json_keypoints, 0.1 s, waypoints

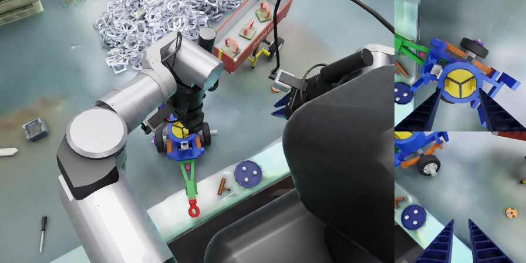R 304 -215 141, 38 37 -85, 64 -77 -5, 26. L 390 37 137, -4 17 -98, 98 18 -1, 65. Camera 92 151 918, 31 -17 -94, -48 -88 0
{"right": {"points": [258.8, -258.7, 243.5, 289.5, -196.9, 142.6, 318.9, -232.5, 140.4]}, "left": {"points": [394.8, 16.3, 254.9, 431.7, 44.7, 136.5, 348.4, 29.7, 137.2]}}

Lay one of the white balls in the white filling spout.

{"right": {"points": [254.8, -246.6, 241.6, 283.1, -186.1, 139.2, 311.0, -224.0, 135.4]}, "left": {"points": [395.9, 10.6, 269.1, 432.7, 39.7, 150.8, 349.1, 25.3, 151.6]}}
